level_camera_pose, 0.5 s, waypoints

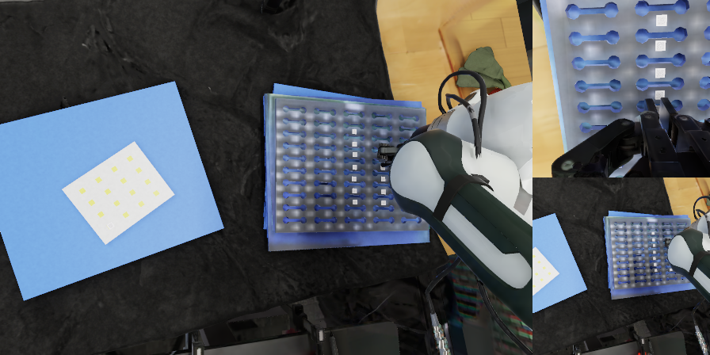R 417 659 93, 3 100 0, -100 3 2, 6. Camera 720, 26 96 8, 97 -26 0
R604665273503600500400503502006

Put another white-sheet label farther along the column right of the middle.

R603664275500600500400500501000
